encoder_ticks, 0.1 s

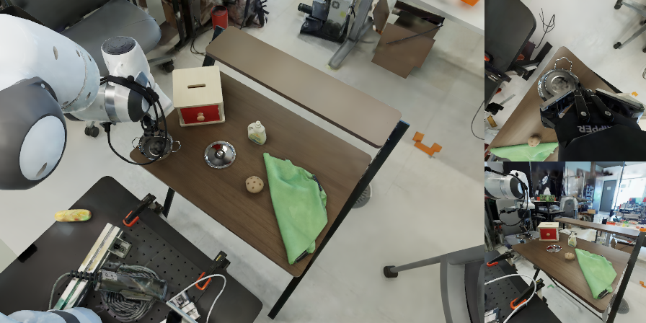R joints 16 30 11 -122 -13 152 83, 503 276 71, 1 2 -100, 71 71 2, 8. Camera 265 -275 915, 35 30 -89, 65 -76 0
2233,2386,2176,658,1898,3773,2990,8

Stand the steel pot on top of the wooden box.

2192,2285,2225,679,1930,3639,2851,0
